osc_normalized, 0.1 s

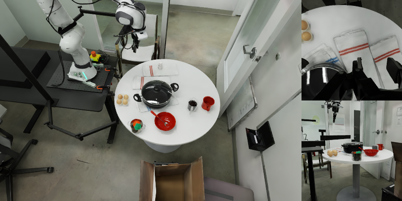R 402 73 370, -16 12 -98, 22 97 9, 40. Camera 607 -929 1171, -5 57 -82, 99 10 1

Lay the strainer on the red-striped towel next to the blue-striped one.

[0.040, -0.076, -0.032, -0.013, -0.009, -0.014, 0.05]
